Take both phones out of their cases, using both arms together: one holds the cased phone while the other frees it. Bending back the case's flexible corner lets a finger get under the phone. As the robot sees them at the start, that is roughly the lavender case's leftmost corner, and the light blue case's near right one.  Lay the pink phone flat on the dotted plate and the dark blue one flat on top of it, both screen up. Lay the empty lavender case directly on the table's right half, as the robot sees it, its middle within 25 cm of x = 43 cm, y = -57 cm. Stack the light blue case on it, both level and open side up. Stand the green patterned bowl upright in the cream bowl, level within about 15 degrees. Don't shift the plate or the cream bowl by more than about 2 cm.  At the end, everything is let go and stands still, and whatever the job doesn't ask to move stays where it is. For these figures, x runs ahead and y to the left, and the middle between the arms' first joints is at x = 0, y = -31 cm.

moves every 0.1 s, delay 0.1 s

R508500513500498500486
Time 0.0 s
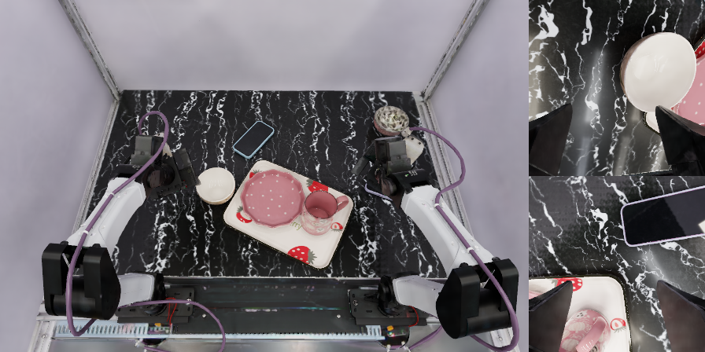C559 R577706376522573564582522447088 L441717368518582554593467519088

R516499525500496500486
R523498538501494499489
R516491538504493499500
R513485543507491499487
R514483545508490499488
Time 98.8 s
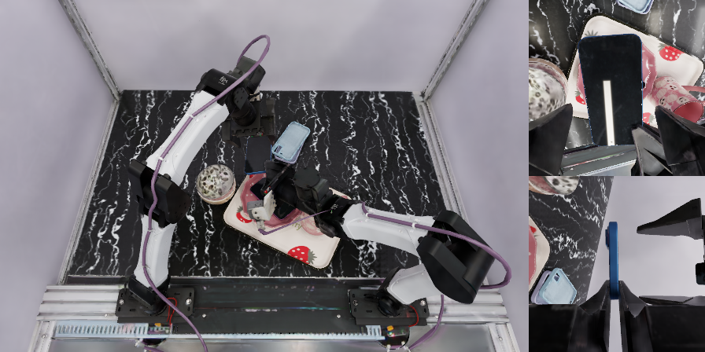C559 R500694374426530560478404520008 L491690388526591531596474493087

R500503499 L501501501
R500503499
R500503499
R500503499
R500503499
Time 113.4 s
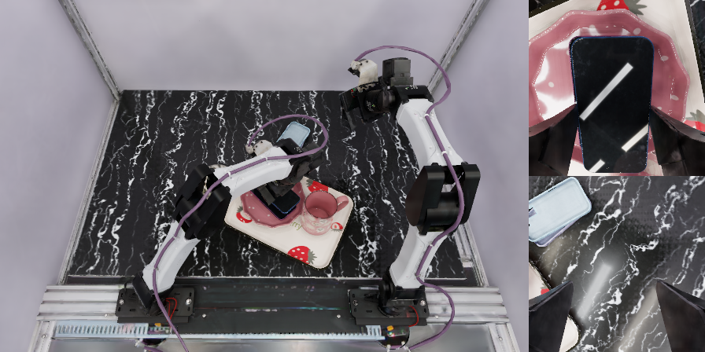C559 R564693419465572560587501549087 L506730371471587540575495566072

L491522493498500507490
L491521493498499507490
L492518494498499506490
L495513496499500504490
L497506498
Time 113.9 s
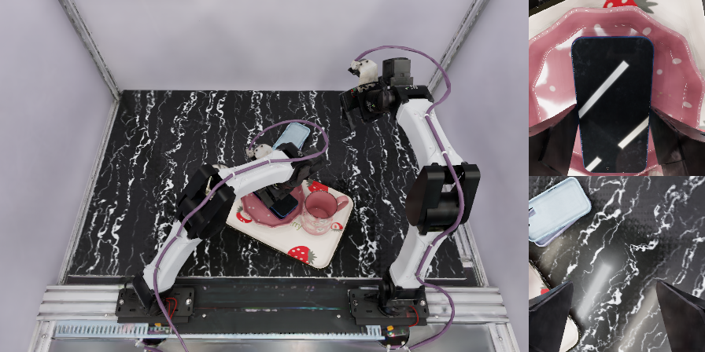C559 R564693419465572560587501549087 L505735369467586539575499566072

L498502499
L498502499
L499503498
L499502498
L499502498499499500517
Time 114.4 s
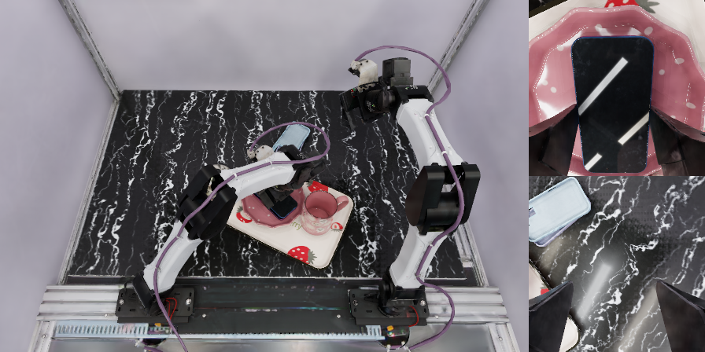C559 R564693419465572560587501549087 L504735369466585540575499566072

L499503498499499500517
L499502498499499500516
L500502498
L502499500
L502499500
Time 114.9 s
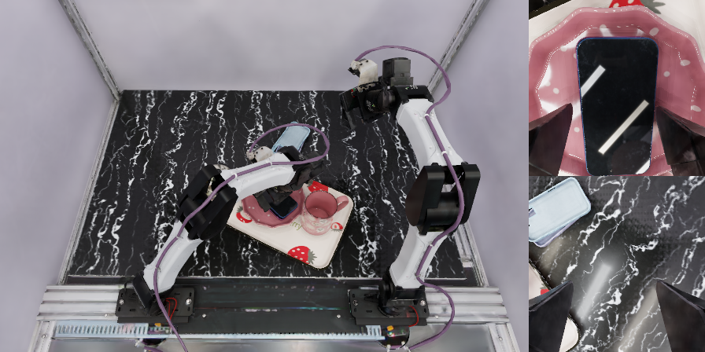C559 R564693419465572560587501549087 L504736369465585540575500566087

L502499500
L502486500
L502474500
L501460500
L499450500
L493445498
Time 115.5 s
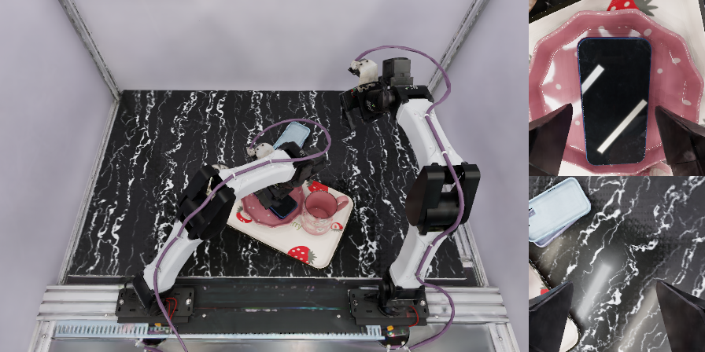C559 R564693419465572560587501549087 L504731369465585540575499566087

L488441496
L488452496
L489463497
L491474497
L494479499
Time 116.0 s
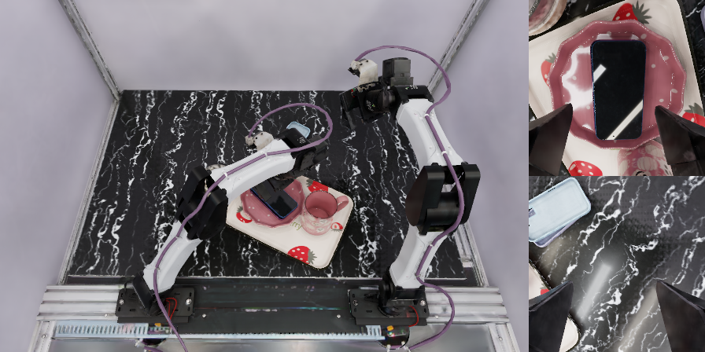C559 R564693419465572560587501549087 L503720369464585539575501567087

L496480500
L498480501501501497500
L499481502501501497500
L500485501501501497500
L500493500
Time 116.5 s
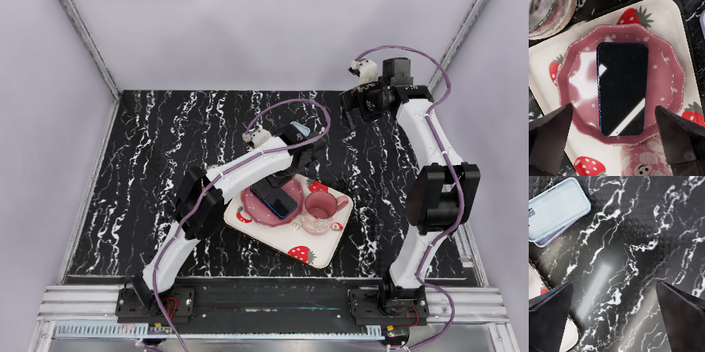C559 R564693419465572560587501549087 L502715369465585539574500567087

hold
L499505499
L499507499
L499506499
L499506500
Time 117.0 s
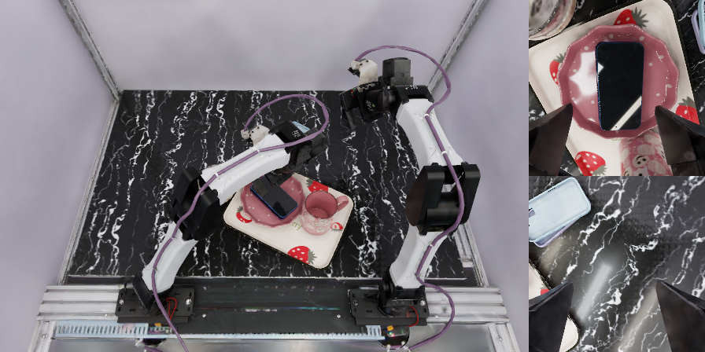C559 R564693419465572560587501549087 L502713369467585540575498566087

L499506500
L499506500
L500506500
L500504501
L501503501
L501503501
L501503501
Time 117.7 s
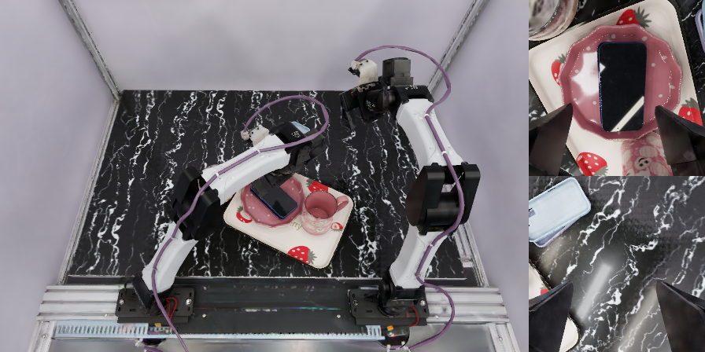C559 R564693419465572560587501549087 L502714369466585539575499566087

L501502501
L501502500
hold
L500502500
hold
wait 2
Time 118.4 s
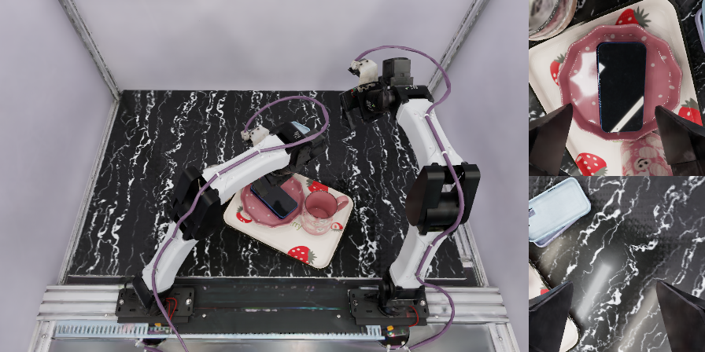C559 R564693419465572560587501549087 L502714369466585539575499566087

hold
hold
hold
hold
hold
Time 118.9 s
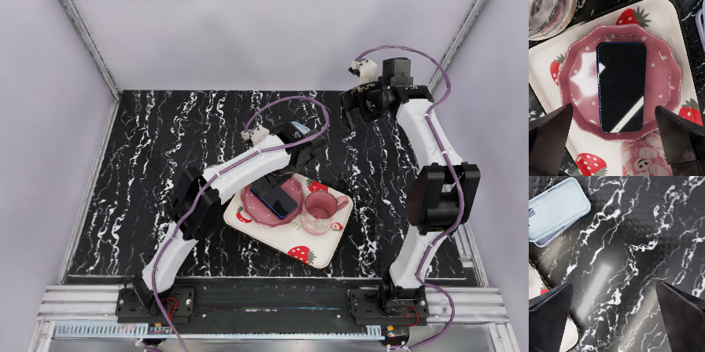C559 R564693419465572560587501549087 L502714369466585539575500566087

hold
hold
hold
hold
hold
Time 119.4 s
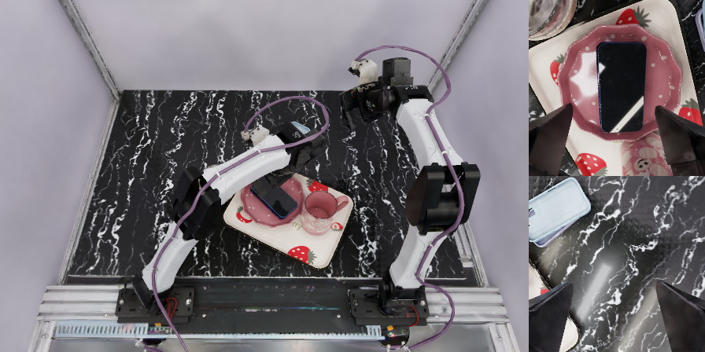C559 R564693419465572560587501549087 L502714369466585539575499566087

done
